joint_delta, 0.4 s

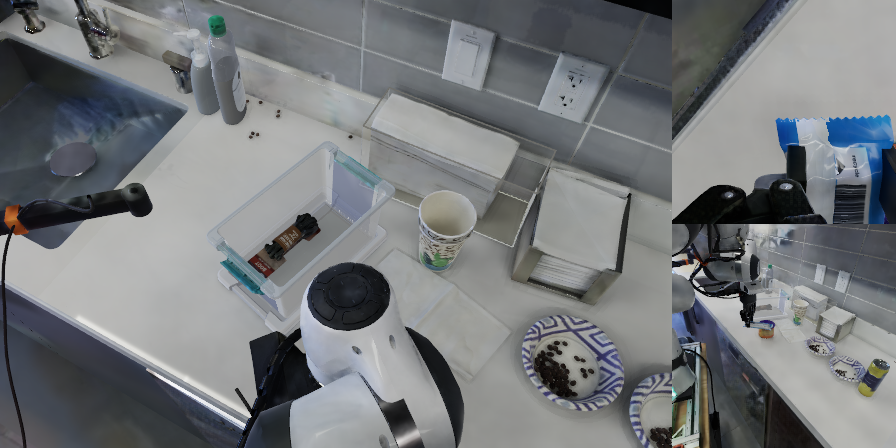R joints -86 47 107 -158 -60 124 103, 316 167 98, 2 -2 -100, 54 84 -1, 36. Camera 156 31 851, 40 40 -83, 71 -71 0

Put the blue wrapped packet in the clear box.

R624502531632595400429464
